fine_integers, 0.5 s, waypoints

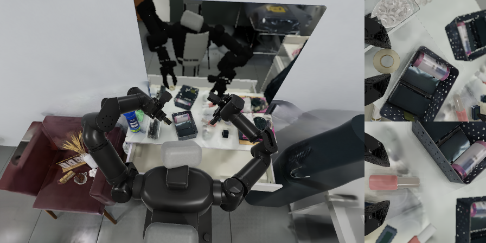R 539 -189 59, 12 32 -94, 94 -35 0, 64. L 471 112 116, 29 -28 -92, -65 -76 3, 47. Camera -194 -28 1129, 55 3 -84, 7 -100 1
53907,-18949,5898,-23882,-16651,-4191,6372,47088,11187,11556,27498,-9976,5581,4669

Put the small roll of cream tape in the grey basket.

53895,-18953,5874,-23874,-16660,-4194,6340,45115,-3785,10059,22511,-14484,2654,3472
